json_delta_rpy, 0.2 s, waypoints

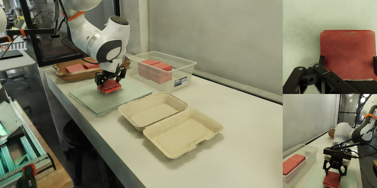R 452 50 39, 4 46 -89, 99 -12 -2, 77. Camera 25 -689 409, 58 68 -45, 75 -66 -5

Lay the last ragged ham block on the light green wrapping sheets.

{"arm": {"position": {"x": -0.1, "y": 2.9, "z": -6.8}, "rotation": {"roll": 0.5, "pitch": -0.9, "yaw": 1.5}, "grip": 0.42}}
